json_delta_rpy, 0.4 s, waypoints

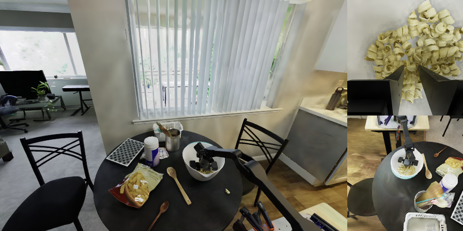R 566 123 39, 33 -5 -94, -26 -97 -4, 25. Camera -83 519 810, 87 -25 -42, -27 -96 1

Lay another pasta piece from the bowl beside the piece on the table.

{"arm": {"position": {"x": 1.9, "y": -0.5, "z": -4.0}, "rotation": {"roll": 0.1, "pitch": -0.1, "yaw": 0.2}, "grip": 0.09}}
